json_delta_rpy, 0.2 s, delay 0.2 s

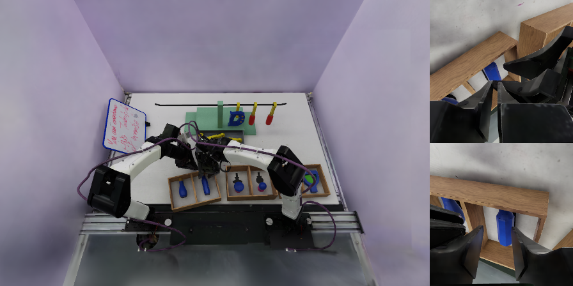R 195 64 67, 7 36 -93, 17 -92 -35, 38. L 223 102 100, 8 -63 -77, 0 -77 63, 8. Camera -165 7 950, 52 1 -86, 0 -100 -1

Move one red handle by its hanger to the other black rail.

{"right": {"position": {"x": 14.3, "y": -18.0, "z": 6.6}, "rotation": {"roll": -0.3, "pitch": -4.9, "yaw": -1.2}}, "left": {"position": {"x": 1.3, "y": -0.9, "z": 6.4}, "rotation": {"roll": -1.7, "pitch": -4.3, "yaw": -2.6}, "grip": 0.10}}
